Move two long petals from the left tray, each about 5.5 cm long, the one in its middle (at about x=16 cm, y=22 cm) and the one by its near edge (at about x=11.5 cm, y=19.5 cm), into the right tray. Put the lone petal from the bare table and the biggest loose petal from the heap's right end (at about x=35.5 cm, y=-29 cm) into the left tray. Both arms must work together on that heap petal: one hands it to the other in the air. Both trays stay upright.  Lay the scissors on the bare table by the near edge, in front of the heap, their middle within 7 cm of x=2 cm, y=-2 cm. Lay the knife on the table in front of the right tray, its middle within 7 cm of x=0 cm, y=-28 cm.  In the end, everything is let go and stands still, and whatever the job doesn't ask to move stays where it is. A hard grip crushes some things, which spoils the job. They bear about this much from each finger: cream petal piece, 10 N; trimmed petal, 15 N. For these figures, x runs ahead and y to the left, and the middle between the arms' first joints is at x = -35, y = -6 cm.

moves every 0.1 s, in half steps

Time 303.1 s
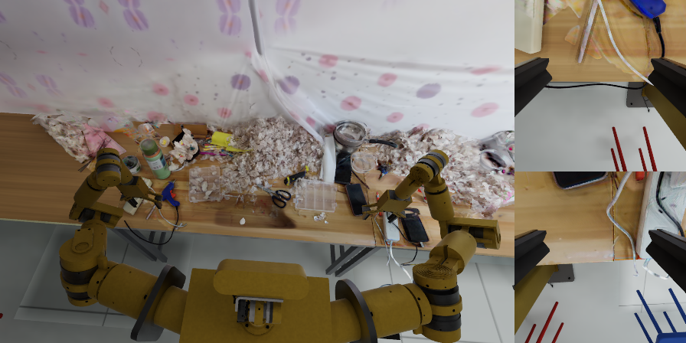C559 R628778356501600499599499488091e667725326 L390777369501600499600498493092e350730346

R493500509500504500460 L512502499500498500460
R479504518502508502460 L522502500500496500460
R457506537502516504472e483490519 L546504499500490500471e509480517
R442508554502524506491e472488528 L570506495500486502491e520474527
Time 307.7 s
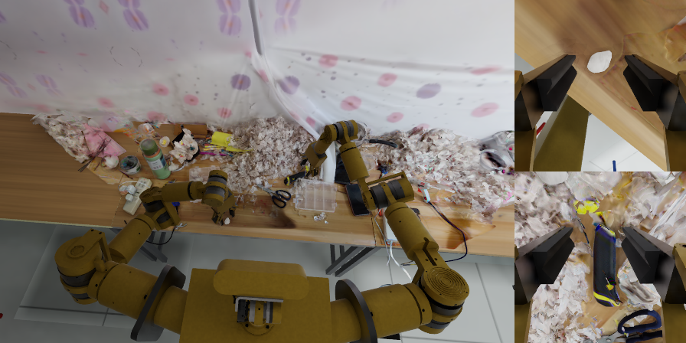C559 R562793426494598518543519412047e600712350 L470796363500600500577500564047e410728357

R489502493498500500484 L500514500498502500486
R481504489498500502490 L500516498500502500491
R477508486 L500516498
R485516491 L498510500
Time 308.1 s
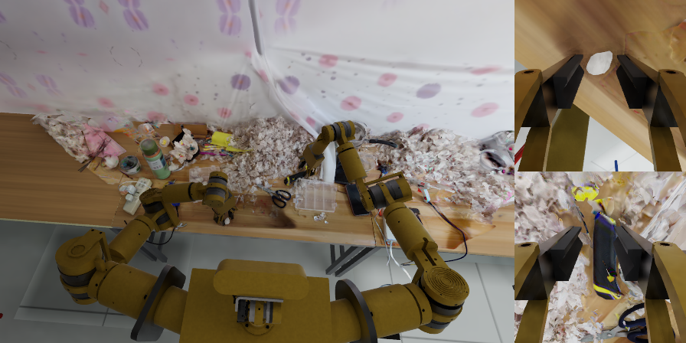C559 R559793424493598518542519411033e599712350 L470799363500600500577500563035e409730357

R494524496
R498520496
R500516496
R502510500
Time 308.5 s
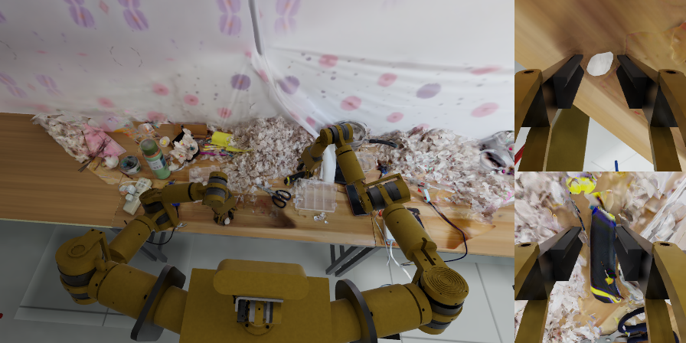C559 R558797424493598518543519412033e598714349 L470799363500600500577501563035e409730357

R502504500
hold
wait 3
L502502500500498498500
hold
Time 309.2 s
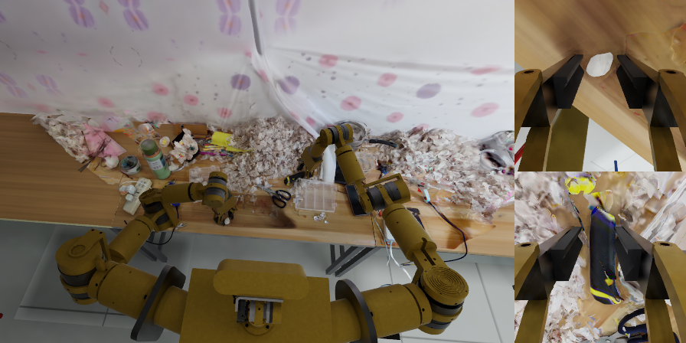C559 R558797424493598518542519411033e598714349 L470800363500600499577500564035e409730357

L500504498
hold
L500504500
hold
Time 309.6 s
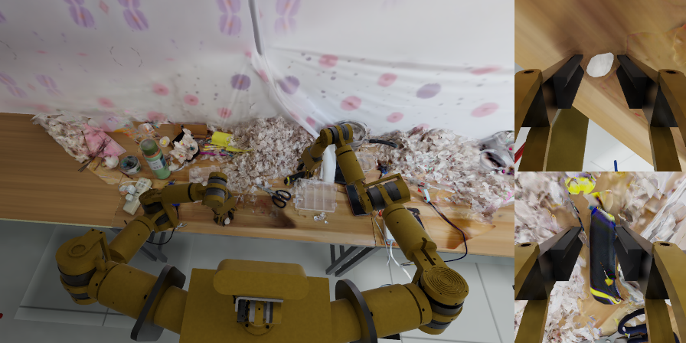C559 R558797424493598518542519411033e598714349 L470800363500600499577500564035e409730356

L500504500
hold
L500502500
L500504500
L502504500
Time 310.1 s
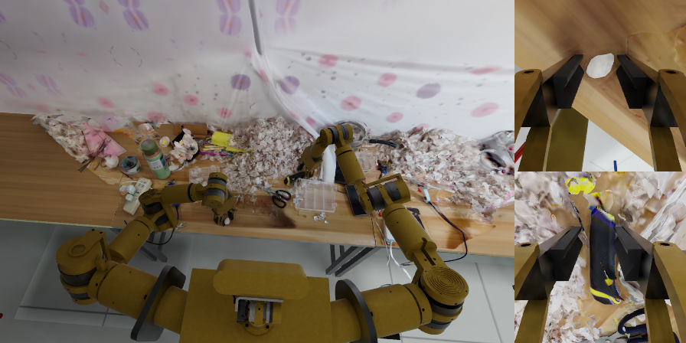C559 R558797424493598518542519411033e598714349 L470801363500600500577500564035e408731356

L500500500
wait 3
R496502504500494498494 L502500500500500500495
R493506509500490498494 L502498498500500500495
R494502504500494500468 L502498498500500500495
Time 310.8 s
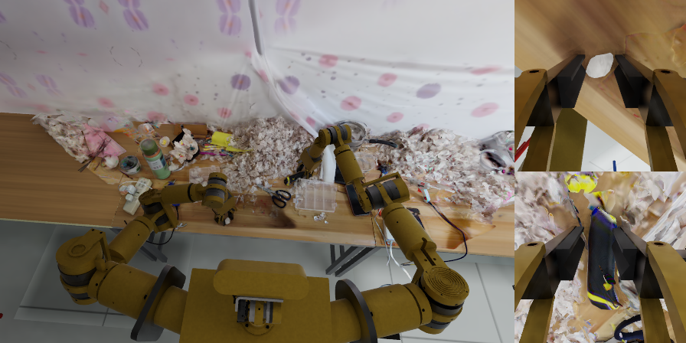C559 R558799424493598517547518413021e597712349 L470801364501600500577500564031e408731356

R496496502500498500471 L500500500500500500495
R500500500500500500485 L500500500500500500495
R498498500500500500488
R500502500500500500488
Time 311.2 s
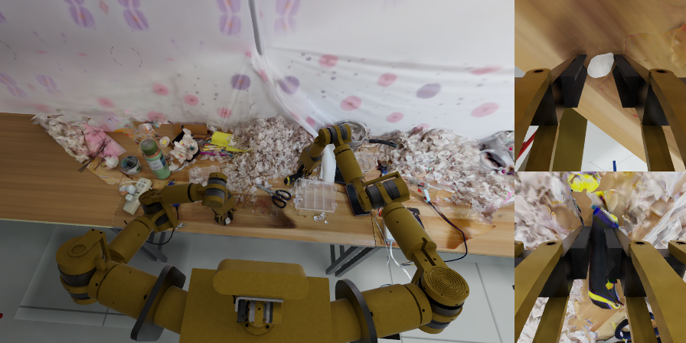C559 R558799425493598517547518414013e596712350 L470801364501600500577500564027e408731356

R500500500500500500488
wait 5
R500494500
R500488500
R500472502 L500494500500500500495
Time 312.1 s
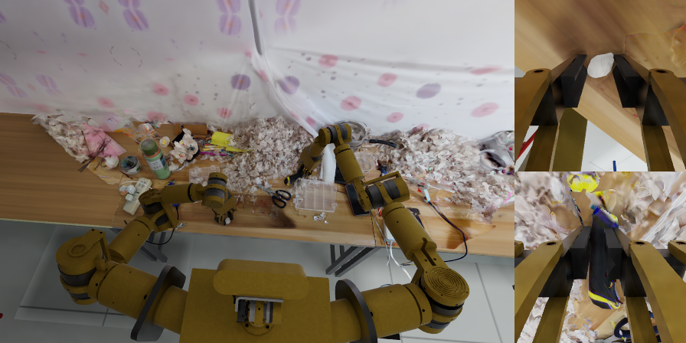C559 R558798424493598516547518413013e596711350 L470801364501600500577500564027e408731356

R500458502 L500490500500500500495
R500454504 L500480502500500500495
R500454504 L500470502500500500508
R500466504 L502466502
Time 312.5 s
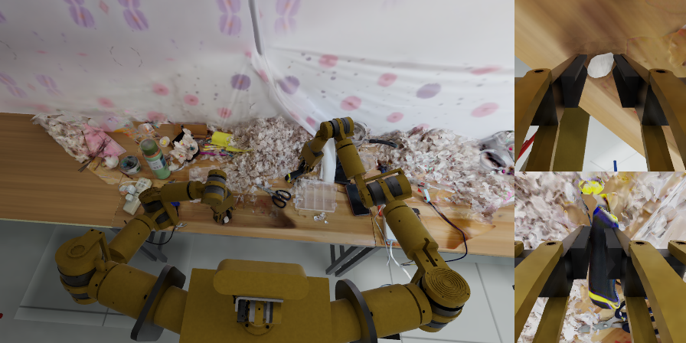C559 R558789424494598516547517414013e596707351 L469797364499600499576501565027e409729357

R498478502 L504464502
R500490500 L504474502
R500498502 L502484502
L500492500
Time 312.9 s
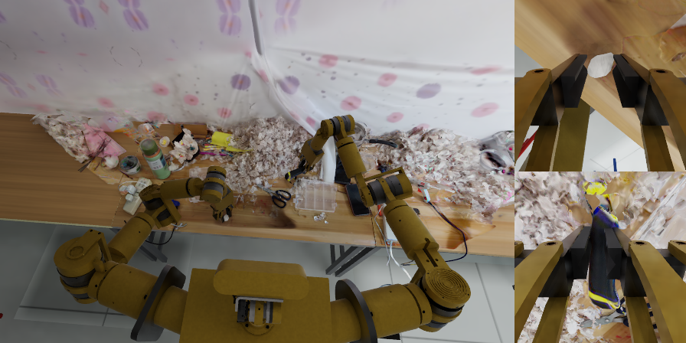C559 R557786425493598517547518414013e596706351 L469792364499600499576501565027e410726358

hold
hold
hold
R501498488500504500490 L496494506502502500500
R502498476 L489488511
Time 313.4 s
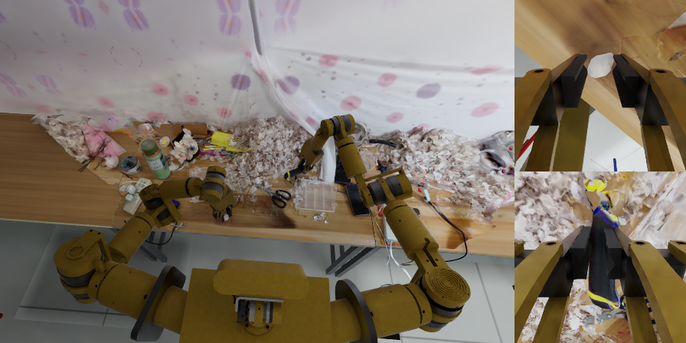C559 R557785423493598517546519413013e597708350 L469791364500600500577500564027e410725359

R505500454502506500490 L476482528504508504500
R511506427500512500490 L467478544506514506500
R512506411500514500490 L461480565508516505500
R515506397500516500490 L455486577511518507500
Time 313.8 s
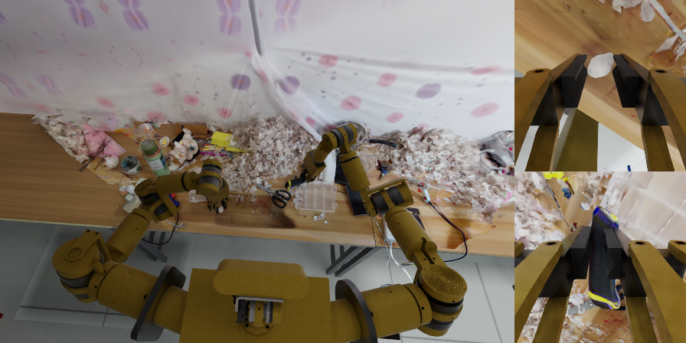C559 R558784407494598518536519409013e604722347 L462787374496600505585500553027e406721362

R514506393502516500490 L452492586513518507500
R513506395502516500490 L452496590511518507500
R511504395500516500490 L454498589511518507500
R510502393500516500490 L458500591511518507500
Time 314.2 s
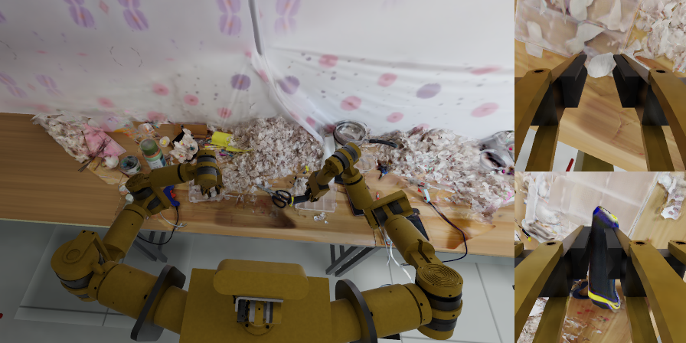C559 R561784383497598519522519404013e608734341 L454786393493599514592501538027e400717364

R509506399500514500490 L462506591511516507500
R507510405500512500490 L466510591511516507500
R506520419500508500490e517526481 L470518580511516507500
R505532433e529522484 L471524572509514507500
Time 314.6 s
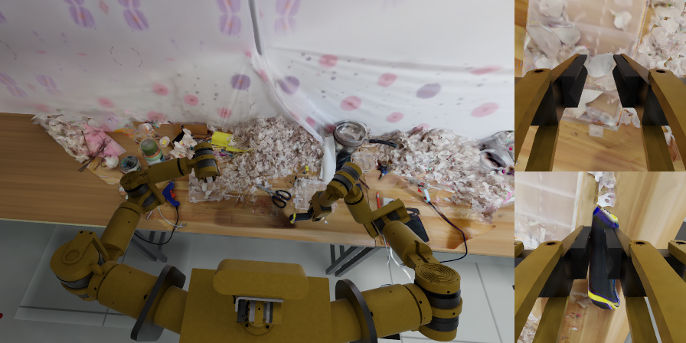C559 R563787364498598519514519403013e609741336 L448789411491597523597503525027e397715365

R515538455 L478532556506512506500
R512544467 L481534543506508504500
R507538479 L486532527502506504500
R505530486e534496502 L491526517
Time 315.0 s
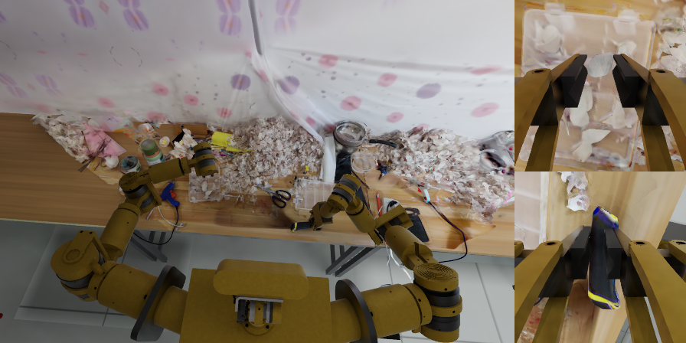C559 R564795358498598519514519403013e614746332 L445795420490596527598505520027e395716365

R503518492e535482514 L497516508
R510508503 L496510504
R504504504502502500531 L498506502500500500514
R500502500500502500531 L500502500500500500514
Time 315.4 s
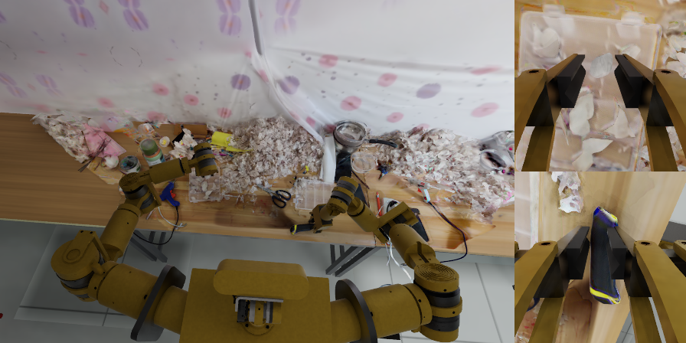C559 R565797357499598519514519403027e618744333 L444797421490596527598505520035e395717364

R500500500500500500525e511482513 L500500500500500500509
R500500500500500500507e513482513
R506498506
hold
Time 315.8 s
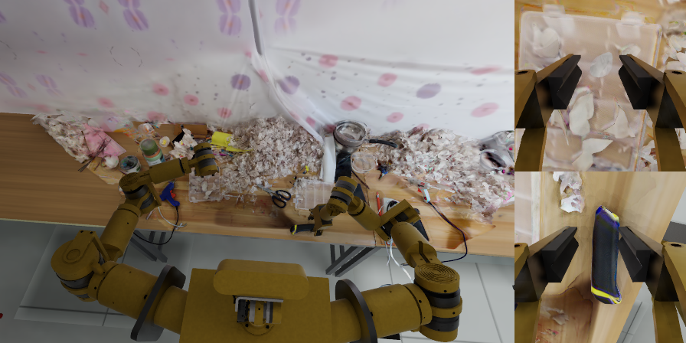C559 R564797358498598519514519403042e619743334 L444797421490596527598505520040e395717364

hold
hold
hold
hold
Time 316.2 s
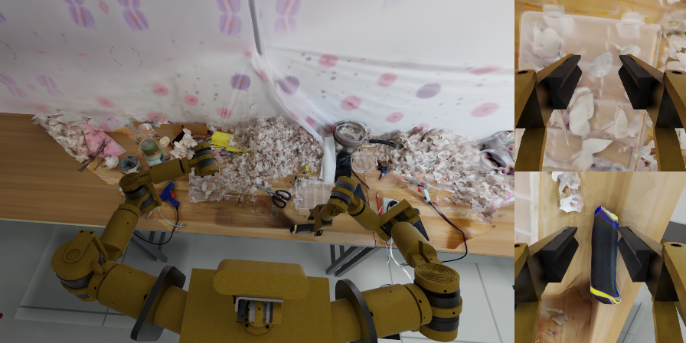C559 R564797357499598519514519403042e619743334 L444797421490596527598505520040e395717364

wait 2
R500492500 L500496498
R498484502 L500490496
R499468512502498500500 L499480490500504498500
R499456518502496498500e500456532 L497472484500508498500
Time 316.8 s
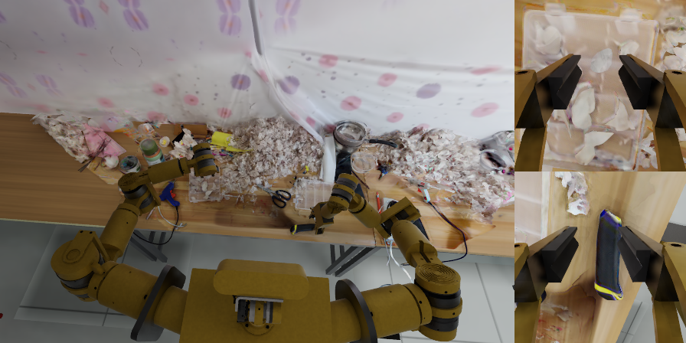C559 R565794358499598519514519403042e619741336 L444796420490596527598505518040e394716365

R501456540506482494500e511438541 L492480472498518496500
R509458564511466489500 L491486461498528494500
R512472587519452483508 L485500461498528494508
R513486603523442478508 L485512465498526494508
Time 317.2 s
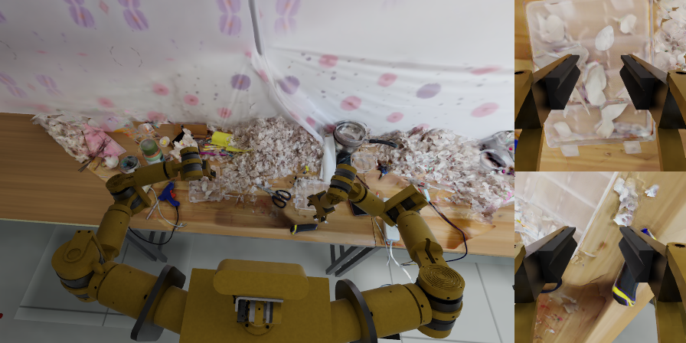C559 R565786373501596529547525415046e623728344 L443792412500596527600501498044e383718364

R518492607522438476505 L488514479498514498505
R520494611522436476500 L491512491498506500500
R520496611522436476500 L498506496
R522496611522438476500
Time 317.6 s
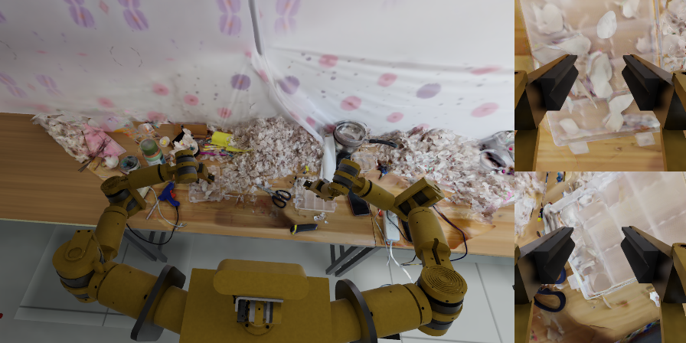C559 R567785394499590543583525450048e631721345 L441794410502597526600500493047e379719362

R522498609520438476500
R524498609520438476500
R524498609522438476500
R524500607522438476500
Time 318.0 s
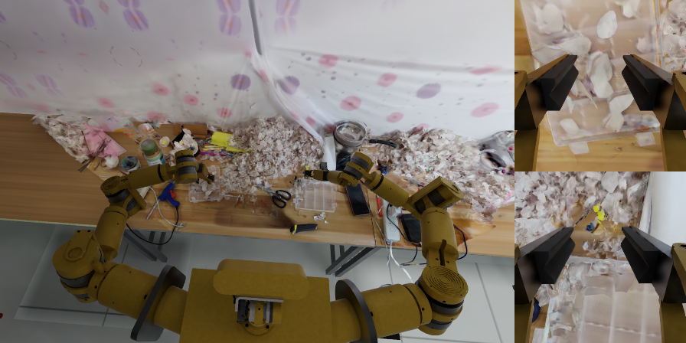C559 R569784421487581557599510509048e644716343 L441794410501597526600500493047e379719362

R523502603519444481500
R523506597517450481500
R516514583511466487500
R507520568506480494500
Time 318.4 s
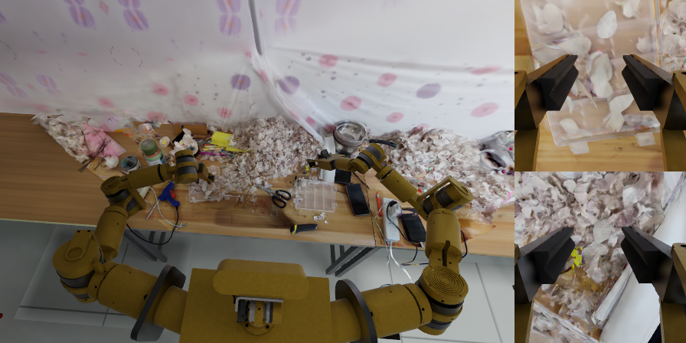C559 R573786440477577559590494543048e648715342 L441794410501597526600500493047e379719362

R497524548504490498500
R494524534
R493518521
R493512513
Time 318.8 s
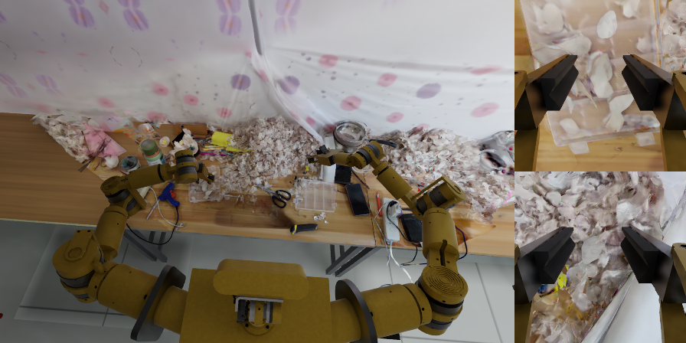C559 R572789447476576560589493545048e644716343 L441794410501597526600500493047e379719362

R496506506
hold
hold
hold
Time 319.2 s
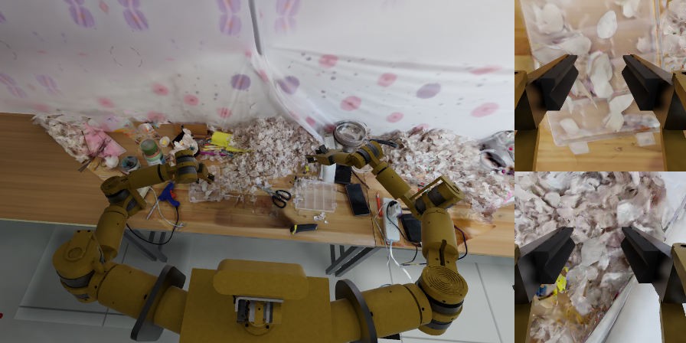C559 R572790448475576560589494545048e643717343 L441794410502597526600500493047e379719362

R496506498500498500491 L500506500500498500495
R496512498500498500491 L500510502500494500495
R496520498498498498494 L500516500500496500495
R494526496498496498500 L502520500500500500495
